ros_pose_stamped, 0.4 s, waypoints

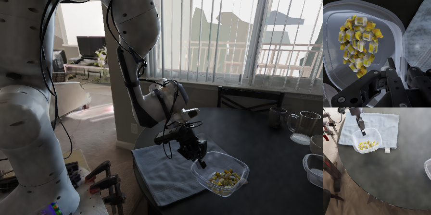R 477 -144 93, 20 -55 -81, -23 77 -59, 16. Camera 55 -508 557, 51 76 -40, 83 -55 0
pose: {position: {x: 0.4768, y: -0.1436, z: 0.0934}, orientation: {x: -0.142, y: 0.940, z: -0.305, w: 0.063}}
gripper: {position: 0.0157}

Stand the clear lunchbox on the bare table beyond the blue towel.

pose: {position: {x: 0.4370, y: -0.0962, z: 0.1303}, orientation: {x: -0.076, y: 0.985, z: -0.141, w: 0.058}}
gripper: {position: 0.0000}
